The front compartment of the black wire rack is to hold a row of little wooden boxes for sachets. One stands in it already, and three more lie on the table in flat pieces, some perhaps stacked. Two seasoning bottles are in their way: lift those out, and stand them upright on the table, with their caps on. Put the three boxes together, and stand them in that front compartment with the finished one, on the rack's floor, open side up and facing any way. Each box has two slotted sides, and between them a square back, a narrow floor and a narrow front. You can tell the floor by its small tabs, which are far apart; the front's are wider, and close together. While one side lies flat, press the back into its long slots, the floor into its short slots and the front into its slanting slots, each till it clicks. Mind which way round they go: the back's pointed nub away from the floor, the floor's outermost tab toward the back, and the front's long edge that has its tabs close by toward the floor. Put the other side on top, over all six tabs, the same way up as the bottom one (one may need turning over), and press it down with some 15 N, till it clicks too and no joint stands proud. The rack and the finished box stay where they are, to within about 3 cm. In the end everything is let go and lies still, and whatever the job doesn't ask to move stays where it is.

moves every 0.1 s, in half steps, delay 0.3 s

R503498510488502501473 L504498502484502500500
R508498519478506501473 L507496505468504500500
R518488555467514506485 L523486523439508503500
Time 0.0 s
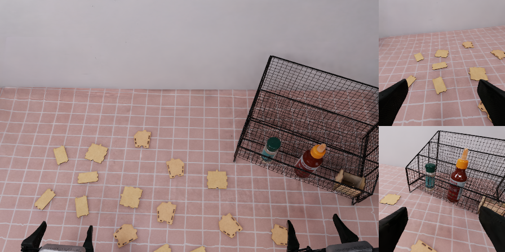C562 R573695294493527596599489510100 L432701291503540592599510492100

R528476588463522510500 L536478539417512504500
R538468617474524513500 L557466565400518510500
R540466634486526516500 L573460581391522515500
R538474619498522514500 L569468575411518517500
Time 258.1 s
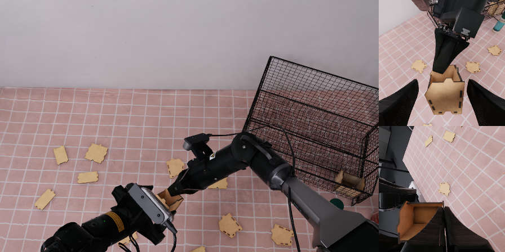C562 R492691309429568482552568551002 L487685301554567550567501426070

R505500505
hold
R506500503500502498499 L493494493
R510500501 L485488488
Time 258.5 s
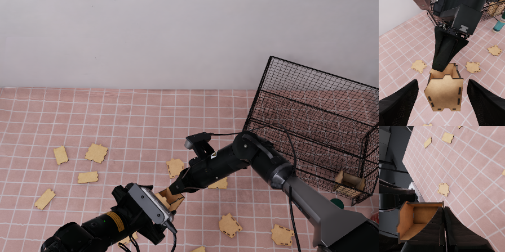C562 R492691310429568482553568551002 L487684301554567550567501426070

R551498508503512488499 L478480483
R591496513504520480499 L474480481
R625494517507530473499 L480488485
R639494519510534471499 L487496492
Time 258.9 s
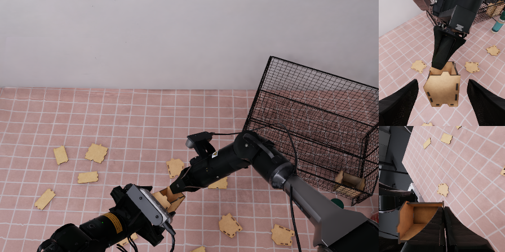C562 R494691311430569484555567550002 L486682300555567550567501426070

R649494518510538467499 L492502499
R655496521510542467499 L494502501
R659496521510546465499 L494502501
R661496522510548465499 L494502501
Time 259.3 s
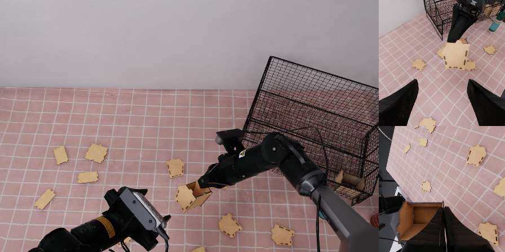C562 R515690315439579499572556540002 L485681298555567550567501425070

R657494521510548465499 L496502500
R651494520510546467499
R653494521508548467499
R657494521508550467499
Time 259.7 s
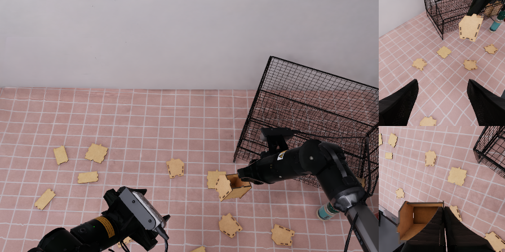C562 R538689318454588515588542523002 L484681298555567550567501426070

R661494520506552465499
R663492520504552464499
R659488521504550464499
R654484523504548466499
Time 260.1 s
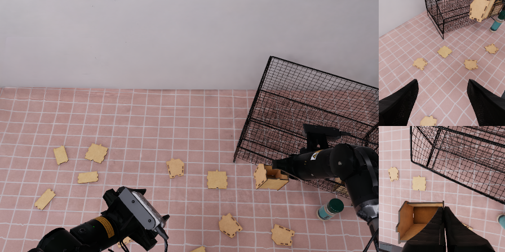C562 R565688322479594528597523496002 L484681298554567550567501426070

R628488522503538472499
R607494517501532476499
R565496512500518484499
R533496508501508490499
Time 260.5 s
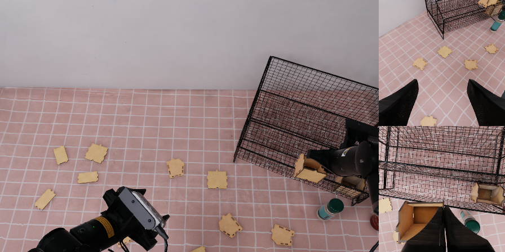C562 R589686325504595531595506469002 L484681298554567550567501426070

R513498506
R507498505
R507498505
R507498505
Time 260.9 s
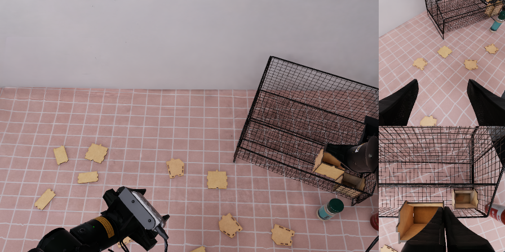C562 R596686326511595530593501462002 L484681298554567550567501426070

R505498505
R504498502
hold
hold
hold
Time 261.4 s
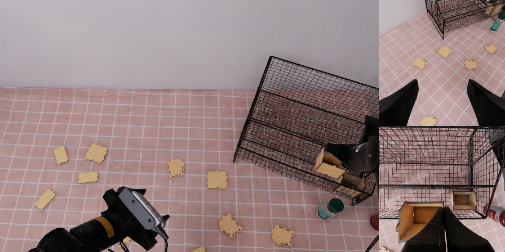C562 R597686327513594531593500463002 L484681298554567550567501426070

hold
R503502506 L518518500478490499500
R506504513 L536536500458482499500
R508516515 L564564502431464502500
R508530515 L581590500412452508500
R505542509 L595606497408432513500
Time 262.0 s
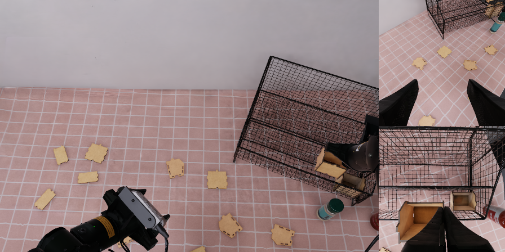C562 R598686328513594531593500462002 L486681298553570547570494429070

R502554502 L601614496409420521500
R498566496 L605616497420406527500
R498572496 L607620497430398532500
R498574496 L603620496446392534500
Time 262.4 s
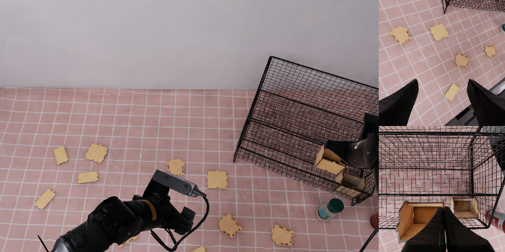C562 R599691330513594532593500462002 L501697299536591522590472465070

R498576498 L601616496460390533500
R498566498 L583600496474404529500
R497558496 L567586496485418526500
R497546496 L533554496492450517500
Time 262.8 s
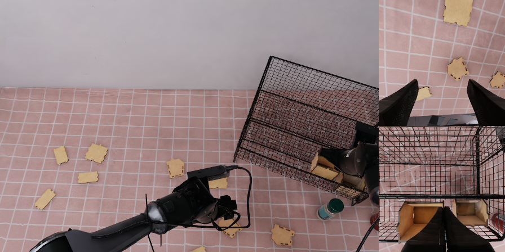C562 R599702330513594531593500462002 L520716299512599504595487529070

R497538496 L511528495497474512500
R497528496 L497510496499492506500
R495522493 L494506497
R495516493 L495506495
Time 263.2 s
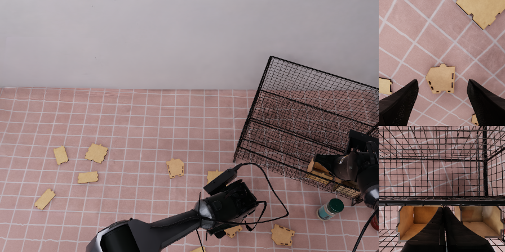C562 R599710330513594532592500462002 L529726299502600501579498561070

R495512491 L495506495
R495510491 L495506495
R495510491 L497506496
R495510491 L496506498
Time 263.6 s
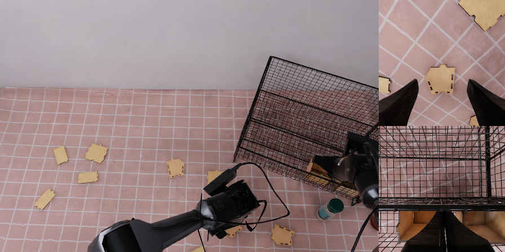C562 R599711330514594532592500462002 L529726299502600502579498562070

R495510491 L498504498
R495510491
R495510491
R497508492
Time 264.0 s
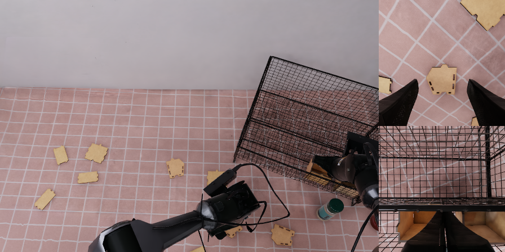C562 R599711330514594532592500462002 L529726299500600501579499561070

R497508492
R499508494
R499506494
R499506494
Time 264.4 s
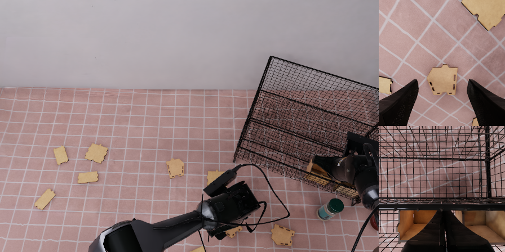C562 R599711330514593533592500462002 L529727299500600501579499561070

R499506494
R499506494
R499506494
R499506494
R498506496
R498506496
R499504494
R499506494
R498506496
R498504496
R498504496
R500504496498500502514 L500504498
R500502498498500502508 L502506496498502500500
L505516495
R502480516508498499500 L505524495496502500500
R502474516508498497500 L507530495496502498491
R504468517508500497500 L506532497498502498491
R506450515508500497500 L506526497498502496495
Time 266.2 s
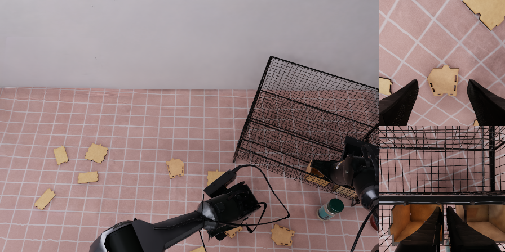C562 R599714328512595529592500462009 L528728298499600501579501561070

R508434515508500499500 L506518497
R506404517515500496500 L506510497
R504380519519498494500 L506506497
R496376500523500493500 L506504497
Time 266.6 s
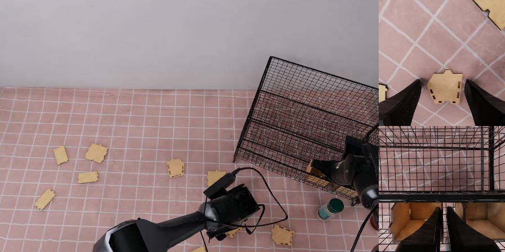C562 R599712327513596527592499462009 L528732298498600500579501561062

R488380480525498491500 L506504497
R482404464523500491500 L504504497
R481430455521500492500 L502504498
R490456469515502494500
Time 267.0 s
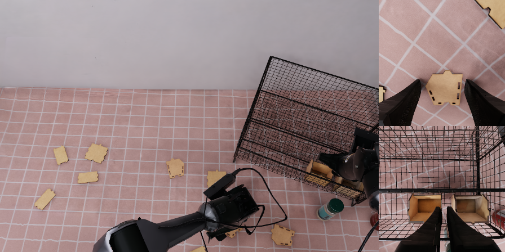C562 R598700327514594532592499462009 L528732298499600500580501561062

R497468488513502495500
R502472504510500497500
R503474508510500497500
R505474509510500497500
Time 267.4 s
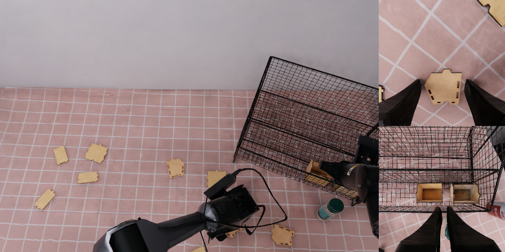C562 R595692320516591537592499462009 L529733298500600500580500560062

R503474508510500497500
R503476508508500497500
R503482508506500499500
R503486508
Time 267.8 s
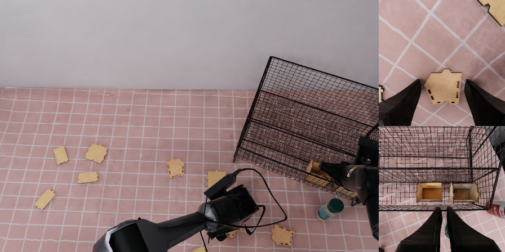C562 R595691319516591539592499462009 L529733298500600500580500560062

R501492506
R500496504
hold
hold
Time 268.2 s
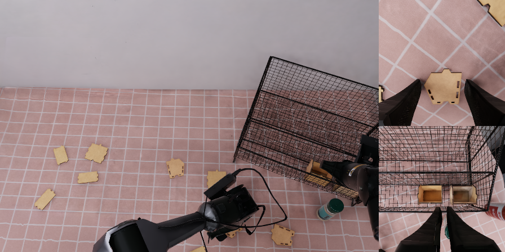C562 R595689320517590541592500462009 L529733298500600500580500560062

L500500500500500502480
L500500500500500502480
L498500500500500502489
L498500500500500502491
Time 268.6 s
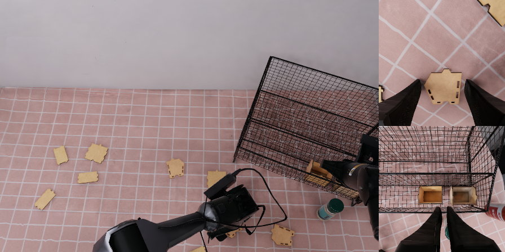C562 R595689320517590541592500462009 L529733298500600500580500560053

L500500500500500500491
L500500500500500500491
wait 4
L500488502
L498474502
L498466502
L496458502500500502490
L500462502
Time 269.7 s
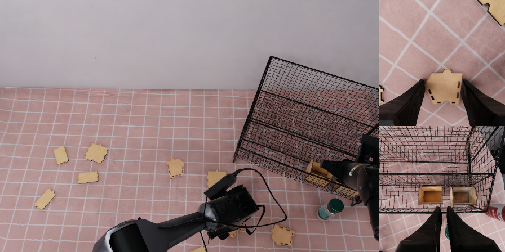C562 R595689321517590541592500462009 L529733298500600500580500560051

L502466502
L502474504
L502474504
L503474504
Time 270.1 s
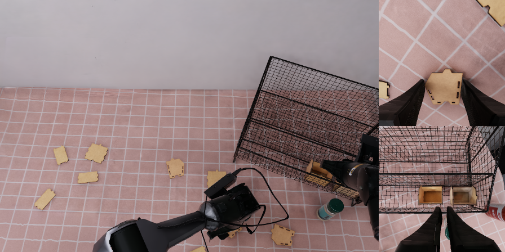C562 R595689321517590541592500462009 L528731297498600498580503560051

L503476504
L503478504
L502482504
L502490502
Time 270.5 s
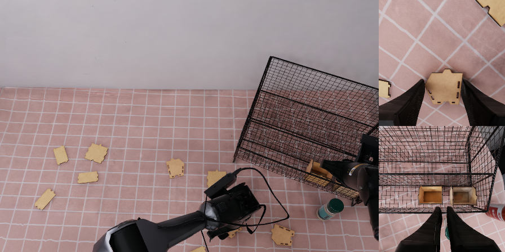C562 R595689321517590541592500462009 L528730297498600498580503560051

L500496502
hold
hold
hold
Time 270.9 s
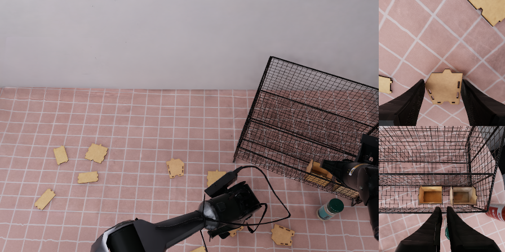C562 R595689321517590541592500462009 L529728298499600499580501560051

L494492501502518498490
L486484502502538498490
L471476505504576497490
L461474507504602497490
L458484511504616497490
L460492511504618497490
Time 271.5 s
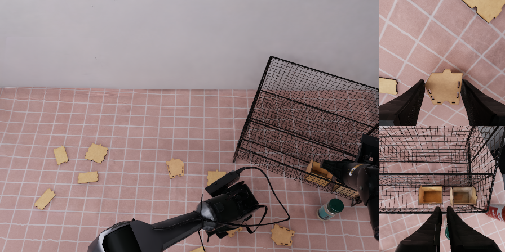C562 R595689321517590541592500462009 L527725297499600499589501545051

L461510509504622498490
L459520509504624500490
L465534508502612502490
L469544506500596502490
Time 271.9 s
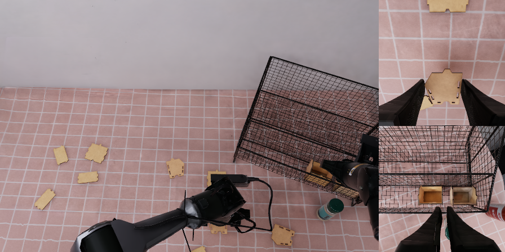C562 R595689321517590541592500462009 L519722298500600500598500480051

L486552502498560500490
L496556500498530498490
L502548498498510498490
L502540498
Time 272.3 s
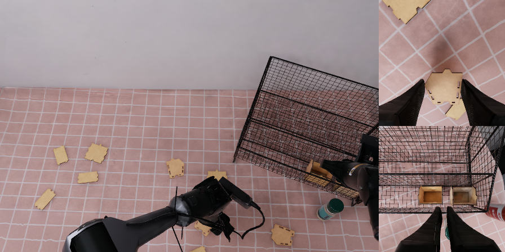C562 R595689321517590541592500462009 L513727299498600499572501430051

L502526500
L500520500
L500516498
L500516498
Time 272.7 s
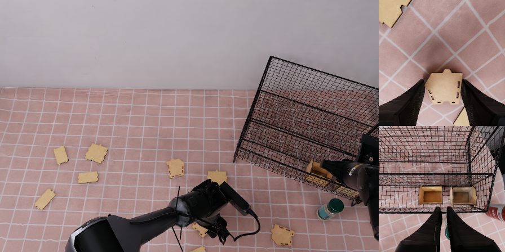C562 R595689321517590541592500462009 L513731299499600499568500427051

L500516498
L500516498
L500512500
L500508500
L498506500
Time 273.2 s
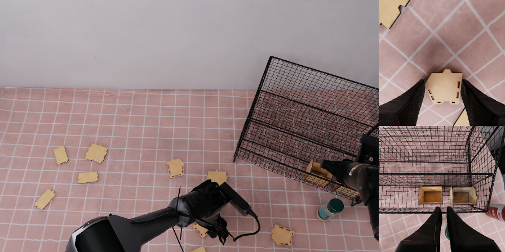C562 R595689321517590541592500462009 L513732299499600499568500427051

L500504500
L500504500
L500504500
L500504500
L500504500
L500504500
L500504500
L498504500
L500504500
L498502500
L498500500
L498498498500500502516
L498498498498500502516
L498496498498500502511
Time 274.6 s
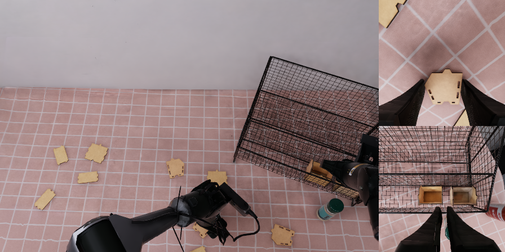C562 R595689321517590541592500462009 L513733299499600498569499428051

L496494500
L494478503
L491462505502500502500
L465456520502490504486
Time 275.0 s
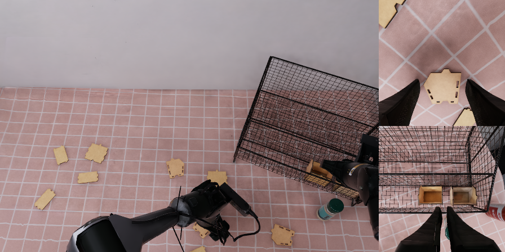C562 R595689321517590541592500462009 L514732299500600498569499428065

L440452531499484506486
L401458550497472508492
L372470559495462511500
L356480561495456511500
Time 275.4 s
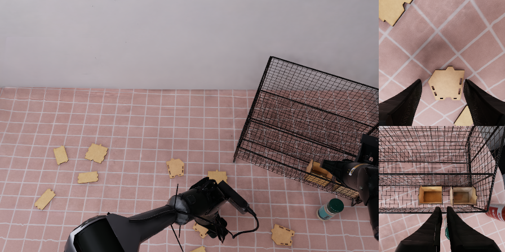C562 R595689321517590541592500462009 L510730301499600497572499430053

L353482563495454509500
L356482561495452507500
L358480561497450506500
L358480561497450506500
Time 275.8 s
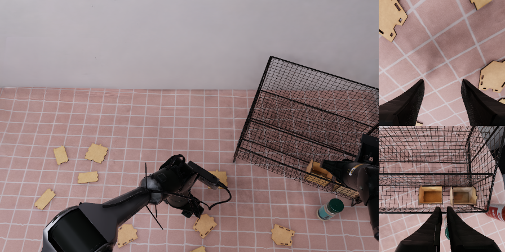C562 R595689321517590541592500462009 L489728312496600493586500449052

L358482559498448504500
L358482559500450504500
L358482559502450502500
L355484565504450502500
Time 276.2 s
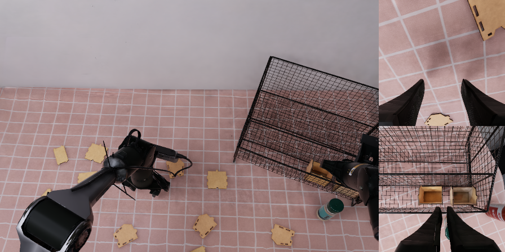C562 R595689321517590541592500462009 L469728322496599490596501472052

L351486569504448500500
L353488569506450501500
L355486565508454501500
L361486564510458501500
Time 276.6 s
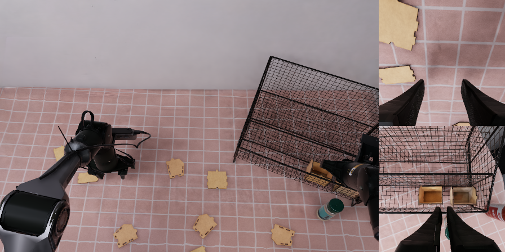C562 R595689321517590541592500462009 L445727333499600491600501502052

L363486564512460501500
L387486553510468503500
L411486540508476503500
L451486520504486500500
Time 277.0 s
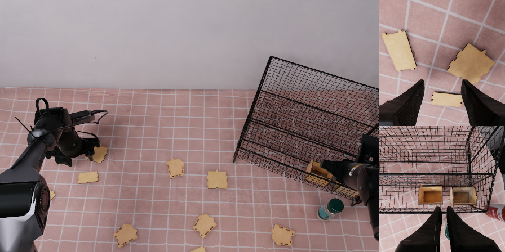C562 R595689321517590541592500462009 L418728346501600497595500530052

L479486508500494500500
L496484502
L502484500
L502484500
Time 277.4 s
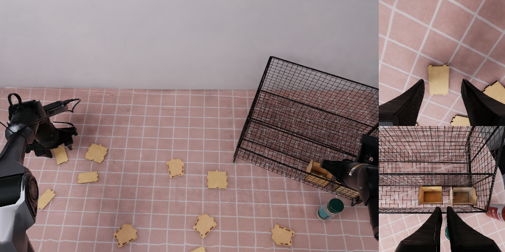C562 R595689321517590541592500462009 L407728351501600501592499540052

L502484498
L502486500
L502490500
L502490502
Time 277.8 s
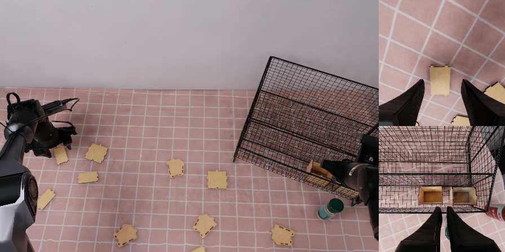C562 R595689321517590541592500462009 L407728351501600500592499540052

L500494500
L500494502
L500496502
hold
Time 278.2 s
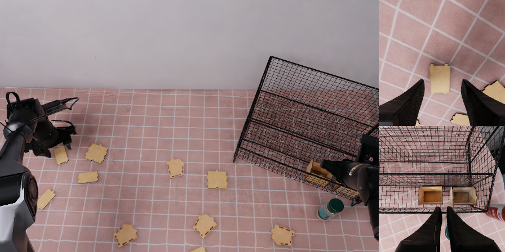C562 R595689321517590541592500462009 L407727351501600500591499541052

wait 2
L496502498
L494506497500500502500
L494518497
L495530495
L495538495
L494542497
L496538498
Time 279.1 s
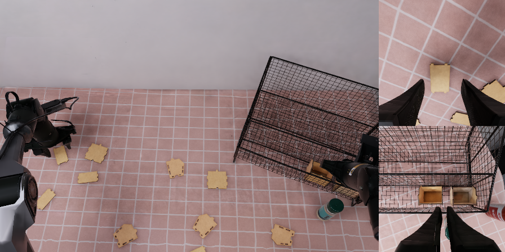C562 R595689321517590541592500462009 L407727351501600500591499541052

L497534496
L497526496
L497522496
L497518496
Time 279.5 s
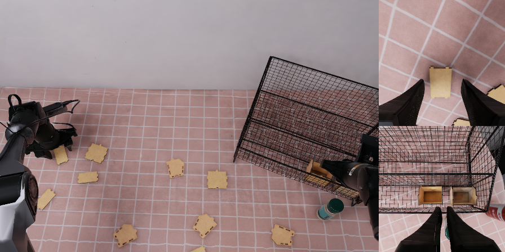C562 R595689321517590541592500462009 L407730351501600500591499541052

L497518496
L497518496
L498518496
L498516496
L498510498
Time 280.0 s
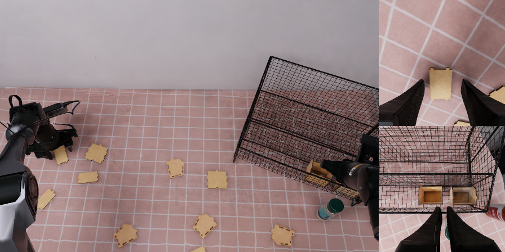C562 R595689321517590541592500462009 L407731351501600501591499541052

L498504498
hold
hold
L498502500500500502471
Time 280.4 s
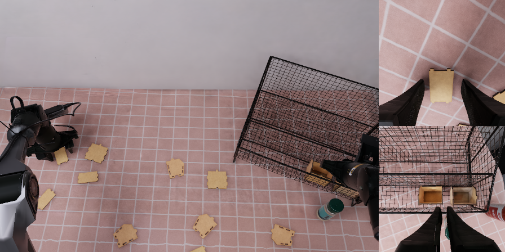C562 R595689321517590541592500462009 L407733350501600500591500541052

L498502500500500502471
L500502500498500500484
L500502498498502500491
L500502498498502500491
L500502498498500500491
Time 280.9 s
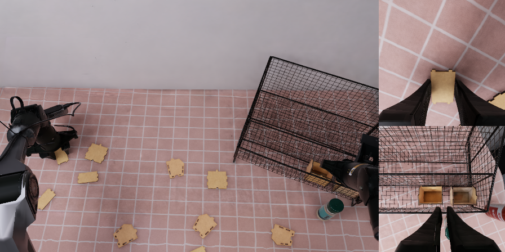C562 R595689321517590541592500462009 L406733350500600500591500541032

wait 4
L500488498
L500474498
L500468498
L500460498
